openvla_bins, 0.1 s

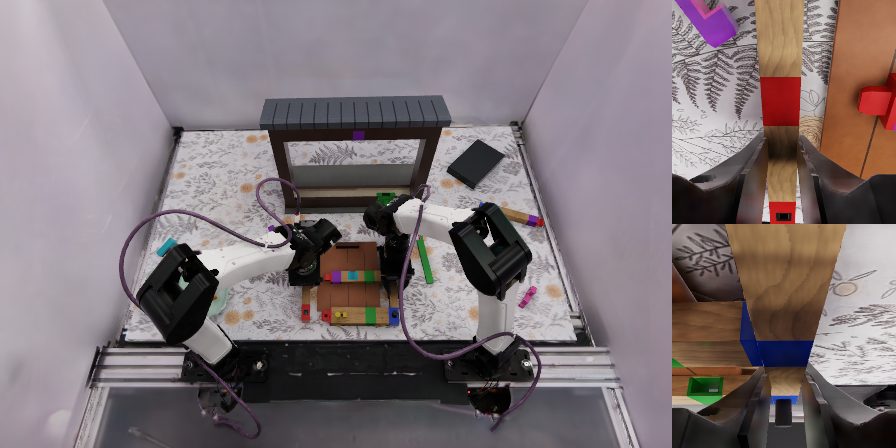R 145 172 976, 2 72 69, 100 0 -3, 20. L -76 148 978, -2 25 97, 100 -1 2, 20. Camera 949, -2 -51 -86

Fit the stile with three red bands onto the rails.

128 128 128 128 128 128 2 128 128 128 128 128 128 0
